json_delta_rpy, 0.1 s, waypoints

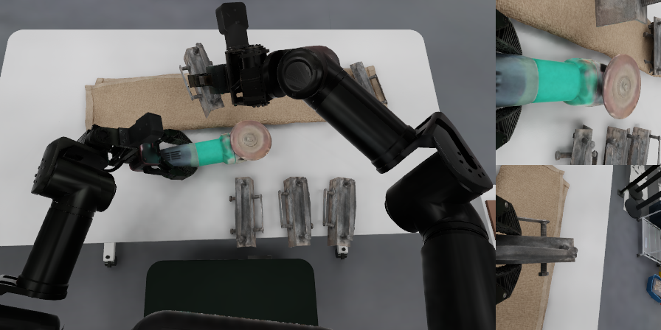R 598 62 139, 47 42 -78, 35 -90 -28, 34. L 446 92 22, 15 -71 -69, -98 -20 0, 59. Camera 152 -2 858, 31 -5 -95, -1 -100 4

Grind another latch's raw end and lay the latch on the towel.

{"right": {"position": {"x": 1.7, "y": 39.8, "z": -46.5}, "rotation": {"roll": 1.0, "pitch": -0.8, "yaw": -6.3}, "grip": 0.00}, "left": {"position": {"x": -0.6, "y": -0.7, "z": -0.4}, "rotation": {"roll": 0.1, "pitch": 0.0, "yaw": -0.5}, "grip": 0.20}}
